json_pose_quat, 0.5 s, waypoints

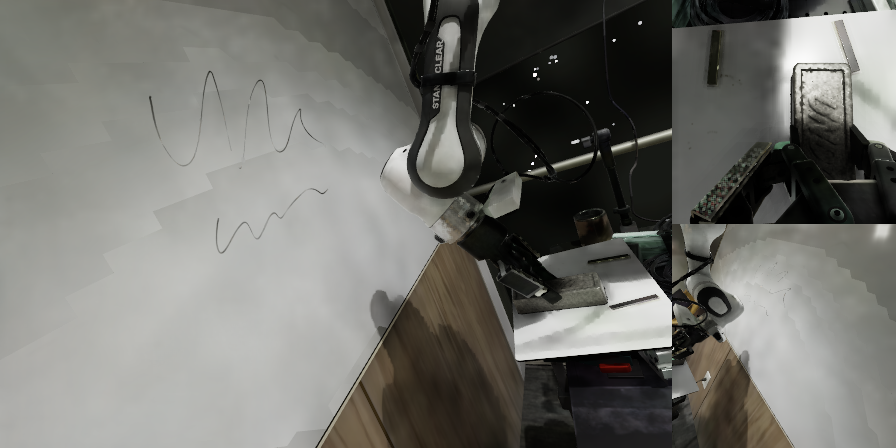R 329 50 80, -52 -1 -85, -2 100 0, 44. Camera 247 609 428, 60 -78 -18, -76 -49 -43
{"arm": {"position": [0.329, 0.050, 0.080], "rotation": [0.272, 0.009, -0.962, 0.005], "gripper": 0.044}}

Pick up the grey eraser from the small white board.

{"arm": {"position": [0.328, 0.051, 0.080], "rotation": [0.277, 0.007, -0.961, 0.001], "gripper": 0.004}}
